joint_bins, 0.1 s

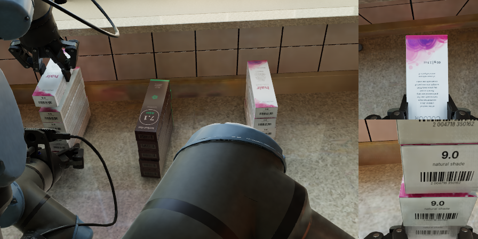R joints -26 -154 -68 -16 36 52, 690 293 25, 87 -9 -48, -10 -99 0, 45. L joints -80 -120 -75 -67 89 14, 743 285 195, 17 -1 -99, -8 -100 0, 44. Camera -4 -6 756, 73 4 -69, 0 -100 -5

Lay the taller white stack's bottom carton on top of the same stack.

128 127 129 127 129 129 17 128 128 128 128 127 129 15
